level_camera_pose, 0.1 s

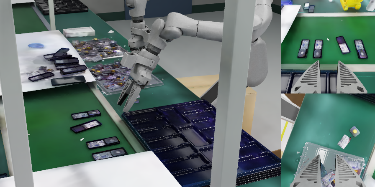R 2 734 1971, 6 100 -5, -75 2 -66, 49. L -68 718 1511, -46 87 -18, -36 1 93, 60. Camera 837, 0 40 91, 100 0 0
R501683743506600495425502434049 L483680628454587482464501593060

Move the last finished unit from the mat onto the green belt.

done
